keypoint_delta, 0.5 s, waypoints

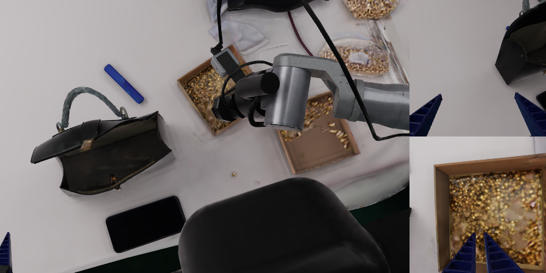R 42 1067 251, -39 90 20, 79 21 58, 14. L -401 898 -29, 8 59 81, 100 -2 -9, 103. Camera 1096, 0 99 16, 100 0 0

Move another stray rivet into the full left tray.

R500457499504501502497499497
